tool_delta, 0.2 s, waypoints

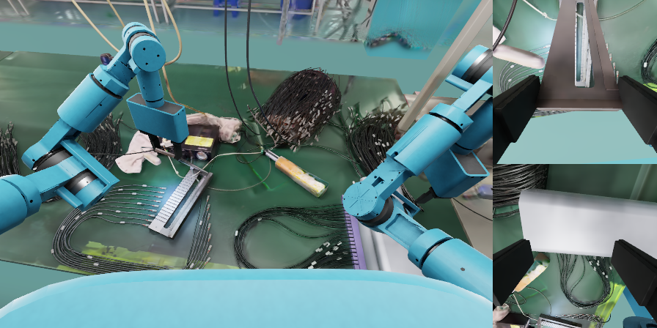R 433 508 328, 0 100 3, 0 3 -100, 72. L -226 504 446, -5 99 -11, 92 0 -40, 67. Base. Head 0 52. Camera 762, 0 78 62, 100 0 0

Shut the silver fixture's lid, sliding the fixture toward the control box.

R500500500500500500500 L468501528500496499498 B500500500 E500500
